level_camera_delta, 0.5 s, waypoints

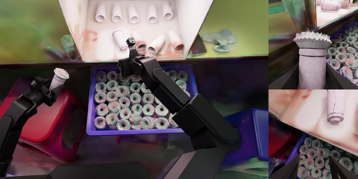R -20 692 443, -48 72 50, 85 25 46, 56. L -312 737 369, 49 35 80, 83 9 -55, 47. Camera 750, 3 91 42, 100 -3 0

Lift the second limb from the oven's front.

R501488580525517480501 L454447607460457503455
